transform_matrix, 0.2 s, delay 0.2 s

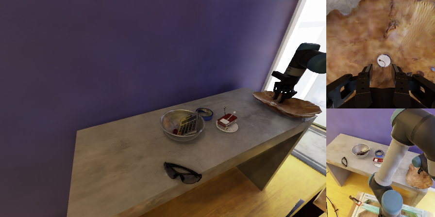R 435 -183 49, 6 1 -100, 90 -43 5, 34. Camera 120 759 452, 75 -39 -54, -47 -88 -2
matrix: 0.425 0.903 0.061 0.435 0.904 -0.427 0.008 -0.183 0.034 0.052 -0.998 0.049; gripper: 0.034

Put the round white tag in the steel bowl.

matrix: 0.591 0.797 0.123 0.437 0.803 -0.596 0.008 -0.181 0.080 0.094 -0.992 0.050; gripper: 0.036
